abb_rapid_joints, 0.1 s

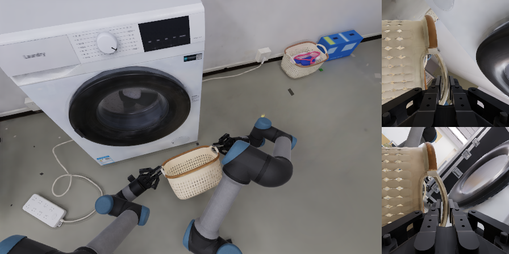R joints -229 -44 80 -14 -51 122, 489 -366 210, 0 96 28, 72 -20 67, 12. L joints -214 -76 132 -71 -234 34, 447 -56 208, 33 -92 20, 64 38 67, 12. Camera 78 -111 1196, 49 -14 -86, -28 -96 0
T_ROB_R: MoveAbsJ [-228.7,-44.1,79.5,-14.2,-50.6,121.8], vmax, fine, tool0;
T_ROB_R: g_MoveTo 11.5;
T_ROB_L: MoveAbsJ [-213.7,-75.6,131.9,-70.9,-234.3,34.3], vmax, fine, tool0;
T_ROB_L: g_MoveTo 11.7;

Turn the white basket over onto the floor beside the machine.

T_ROB_R: MoveAbsJ [-229.6,-43.3,78.5,-13.8,-50.8,124.7], vmax, fine, tool0;
T_ROB_R: g_MoveTo 9.7;
T_ROB_L: MoveAbsJ [-215.4,-75.7,131.2,-69.3,-236.5,32.3], vmax, fine, tool0;
T_ROB_L: g_MoveTo 11.0;
